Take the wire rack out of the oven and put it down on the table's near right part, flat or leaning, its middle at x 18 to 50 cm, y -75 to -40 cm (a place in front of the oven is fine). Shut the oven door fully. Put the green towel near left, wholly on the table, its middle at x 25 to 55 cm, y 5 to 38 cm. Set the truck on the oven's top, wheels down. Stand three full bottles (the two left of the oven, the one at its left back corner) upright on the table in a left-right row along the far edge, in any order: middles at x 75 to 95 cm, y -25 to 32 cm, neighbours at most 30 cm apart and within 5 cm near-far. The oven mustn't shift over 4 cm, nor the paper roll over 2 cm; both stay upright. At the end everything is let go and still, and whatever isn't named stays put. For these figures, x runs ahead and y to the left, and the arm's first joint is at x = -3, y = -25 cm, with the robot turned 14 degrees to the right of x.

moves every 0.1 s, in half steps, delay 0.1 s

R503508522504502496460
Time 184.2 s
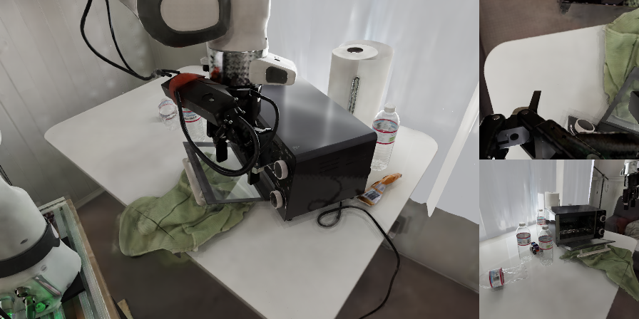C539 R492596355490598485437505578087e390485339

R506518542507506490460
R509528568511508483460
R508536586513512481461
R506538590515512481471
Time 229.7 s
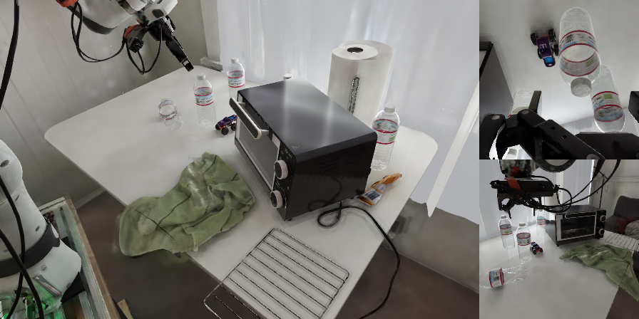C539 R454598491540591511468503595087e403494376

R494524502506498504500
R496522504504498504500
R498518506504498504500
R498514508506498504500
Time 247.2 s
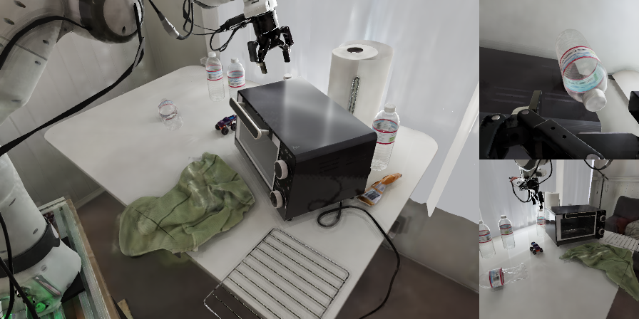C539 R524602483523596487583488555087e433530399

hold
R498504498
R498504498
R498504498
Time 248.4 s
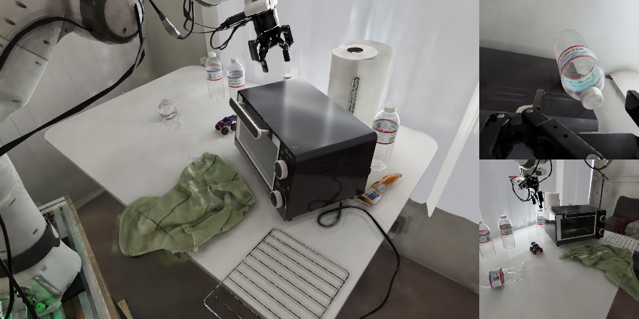C539 R524601483523597487583488554082e433530399

R532556490503516490500
R534568490502512490500
R528556493502508492500
R528550495502506492500
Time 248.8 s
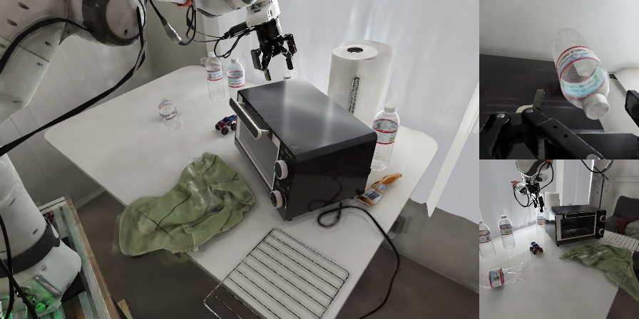C539 R526609482524596487585486550082e434531399

R526540495502506492500
R524534495504506492500
R524530497504506492500
R520522497502506492500
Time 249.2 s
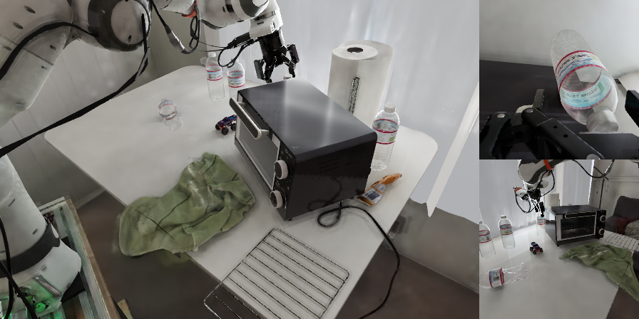C539 R528616481524596487585486550082e435534399

R518518497502504494500
R518516499502504494500
R520518499502504492500
R520520499502504492500
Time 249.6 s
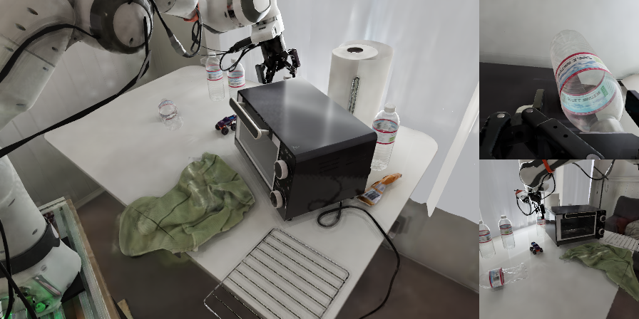C539 R529619480524596487586486550082e436535399

R520520499502504492500
R518516499502504492500
R518508499502504492500
R516504499502504492500
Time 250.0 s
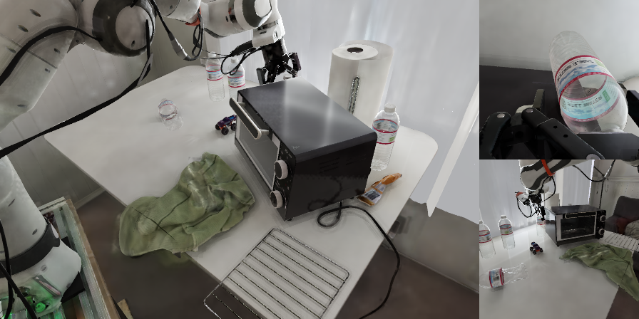C539 R530622480524596487586486550082e436536400

R516500499502504492500
R514500499502504492500
R514500499502504494500
R512500497500504494500
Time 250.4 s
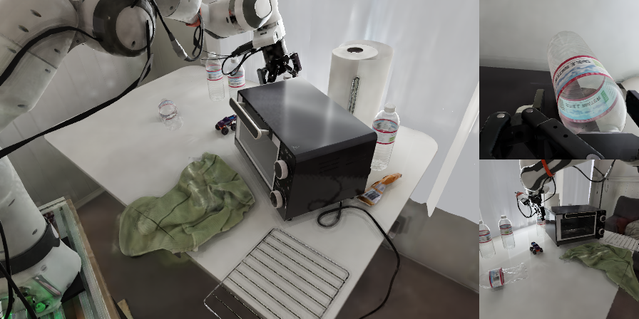C539 R531622480525596487586485549082e436536400

R508500498
hold
hold
hold
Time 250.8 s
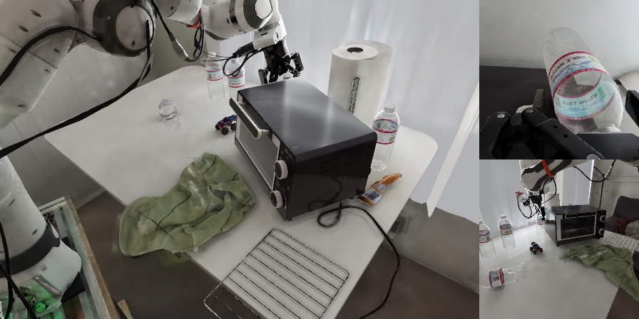C539 R532622480526596487586483548082e437536400

hold
hold
R498498502500500500460
R498498502500500500460
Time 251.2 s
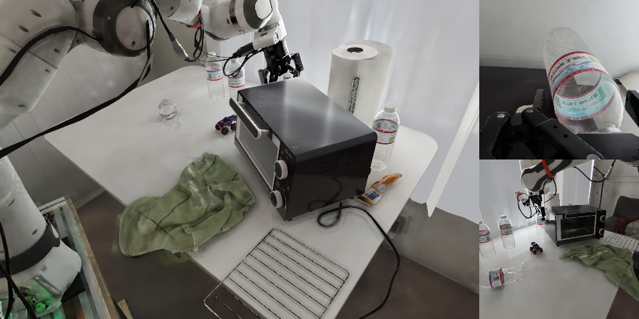C539 R532622480526596487586483548080e436536400

R498498502500500500460
R498498500500500500460
R496502498500500502460
R496502498500500502460
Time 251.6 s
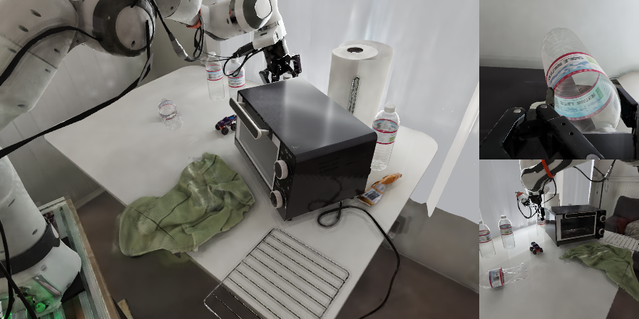C539 R532621480527595487586482548063e436536400

R496502498500500502460
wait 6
R496480500
R496460500
R477452523498490502490
R458444544498482502490
R454442550498480502490
